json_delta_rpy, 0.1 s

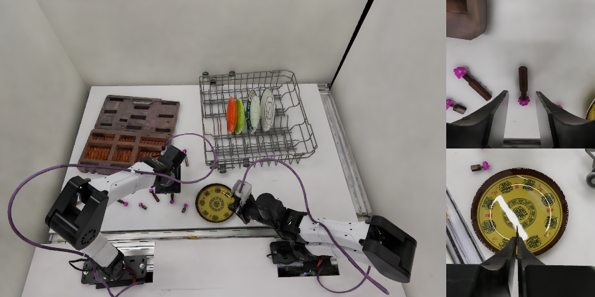R 161 -87 64, 54 73 -41, 80 -59 0, 2. L 250 126 41, 33 -1 -94, -5 -100 0, 35. Camera -166 -9 984, 52 -7 -85, -10 -99 2

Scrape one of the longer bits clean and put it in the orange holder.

{"right": {"grip": 0.00}, "left": {"position": {"x": 0.1, "y": 0.4, "z": -3.0}, "rotation": {"roll": -0.1, "pitch": 0.0, "yaw": -0.1}, "grip": 0.42}}
